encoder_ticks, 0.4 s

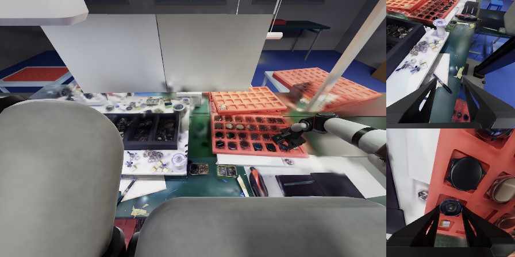R joints -36 49 -38 -58 -34 -23 -64, 500 -429 44, -3 -3 -100, 96 27 -4, 45. L joints -37 103 -88 -91 39 -55 -45, 231 363 170, 26 -74 -61, -94 -34 1, 55. Torso joints 639. Base. Camera 66 60 635, 69 0 -72, 0 -100 0
1641,2611,1616,1388,1658,1789,1322,45,1622,3218,1048,1018,2494,1424,1540,55,639,0,0,2048

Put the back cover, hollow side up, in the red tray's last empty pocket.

1641,2629,1582,1338,1739,1945,1309,38,1622,3218,1048,1018,2494,1424,1540,56,639,0,0,2048
